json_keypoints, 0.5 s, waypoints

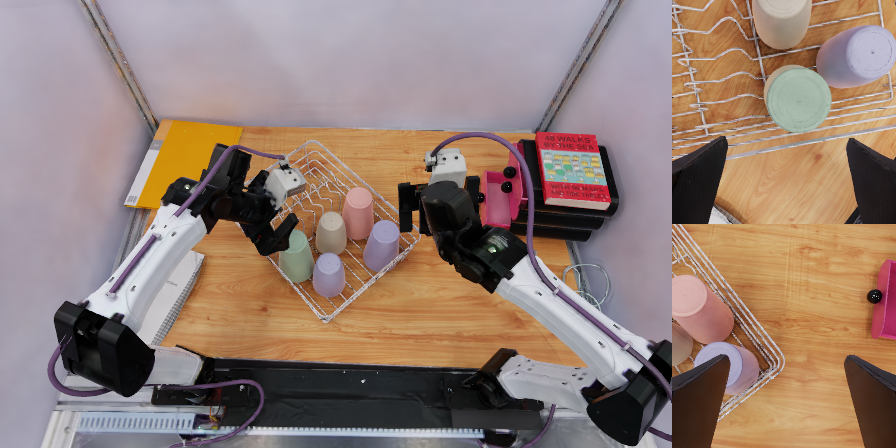R 302 -164 273, 90 4 -44, 8 -99 8, 85. L 280 147 217, 32 -56 -77, -86 -51 1, 85. Camera -167 9 974, 52 2 -86, 1 -100 -1
{"right": {"points": [194.6, -168.8, 326.2, 297.9, -111.8, 269.1, 306.4, -216.6, 277.0]}, "left": {"points": [242.0, 213.7, 308.8, 234.7, 120.0, 217.5, 325.4, 173.7, 216.0]}}

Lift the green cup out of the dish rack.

{"left": {"points": [261.0, 205.9, 310.8, 231.2, 118.1, 218.2, 332.1, 148.5, 216.9]}}
